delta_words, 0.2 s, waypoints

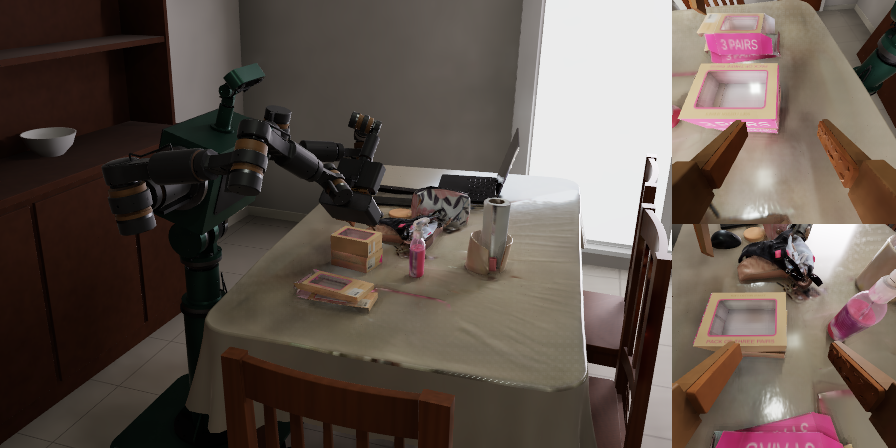R 74 664 1810, 34 70 62, 87 1 -49, 60. L 34 673 1999, -33 71 -62, -88 0 48, 50. Camera 819, 0 34 94, 100 0 0

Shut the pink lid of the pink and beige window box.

done
